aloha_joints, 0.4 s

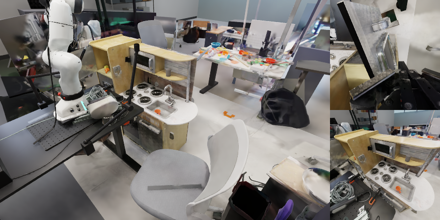R joints 12 20 55 -111 -27 116 78, 288 509 415, 8 -10 -99, -4 99 -10, 0. Camera -317 -1081 903, 60 54 -60, 67 -74 1
[0.216, 0.354, 0.965, -1.939, -0.475, 2.025, 1.360, 0.00]

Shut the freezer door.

[0.209, 0.346, 0.968, -1.949, -0.471, 2.030, 1.358, 0.00]
